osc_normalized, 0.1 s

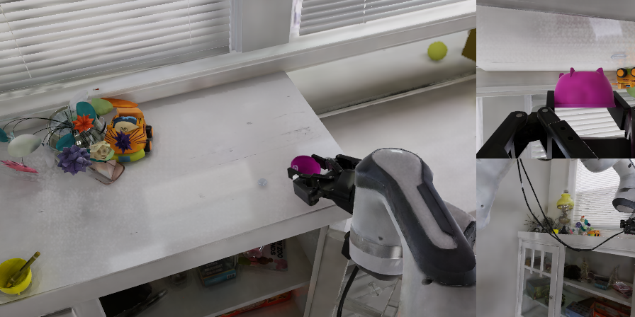R 780 -312 56, 91 24 -35, -25 97 2, 58. Camera 229 51 751, 64 -26 -72, -38 -93 0

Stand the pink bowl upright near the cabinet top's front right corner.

[-0.009, -0.060, 0.001, 0.053, -0.058, -0.012, 0.56]
